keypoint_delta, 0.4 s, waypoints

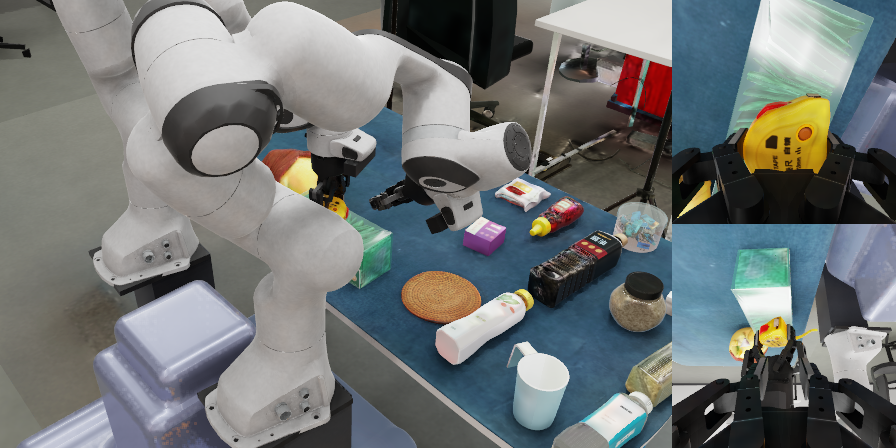R 85 676 1036, -51 64 58, -75 0 -66, 30. L -15 804 1181, 0 100 1, -45 1 -89, 64. Camera 917, 0 58 82, 100 1 0

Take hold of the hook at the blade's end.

R490499512496501498503501504 L487487509540497517508500443
